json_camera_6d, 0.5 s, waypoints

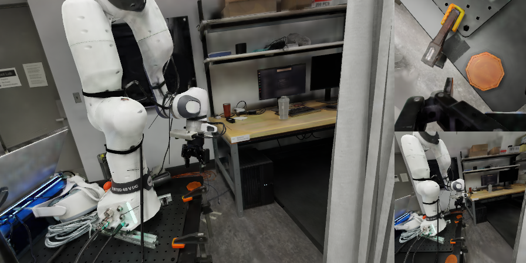R -13 168 836, -5 99 10, -70 -10 71, 87. Camera 478, -14 -95 -29
{"arm": {"position": [-0.013, 0.168, 0.836], "rotation": [-0.712, 0.032, -0.702, -0.701, -0.104, 0.706], "gripper": 0.087}}

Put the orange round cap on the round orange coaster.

{"arm": {"position": [-0.014, 0.236, 0.852], "rotation": [-0.470, 0.042, -0.882, -0.883, -0.010, 0.470], "gripper": 0.088}}
